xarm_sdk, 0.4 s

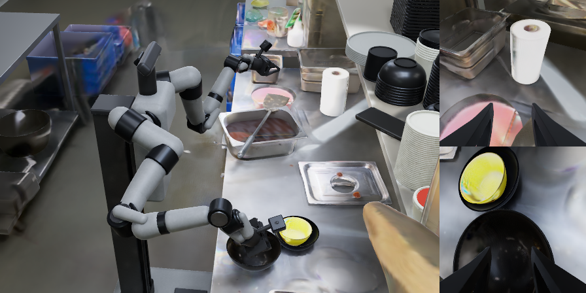R 444 -330 137, 46 54 -71, 38 -84 -39, 39. L 447 635 259, 82 46 -34, 48 -87 0, 37. Base. Camera 430 -1488 1276, -9 82 -56, 99 11 0
right.set_servo_cartesian([444.0, -330.3, 137.2, -151.3, -36.0, 6.5])
right.set_gripper_position(367)
left.set_servo_cartesian([447.5, 634.7, 259.1, -179.8, -70.1, 28.8])
left.set_gripper_position(348)
base.move(0.0, 0.0, 0.0)

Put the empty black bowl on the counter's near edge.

right.set_servo_cartesian([430.8, -362.4, 132.0, -150.7, -34.9, 4.7])
right.set_gripper_position(377)
left.set_servo_cartesian([447.5, 634.6, 259.0, -180.0, -69.9, 28.8])
left.set_gripper_position(356)
